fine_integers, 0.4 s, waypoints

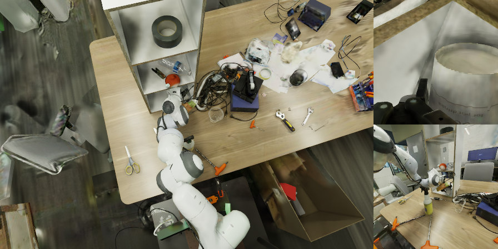R 813 -21 63, 48 -35 -80, -32 78 -53, 70. Camera 239 118 1427, 26 -8 -96, -25 -97 2
81300,-2112,6324,-6363,25756,-6675,7007

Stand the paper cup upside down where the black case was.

75732,-506,6773,-2101,27512,-1728,6928
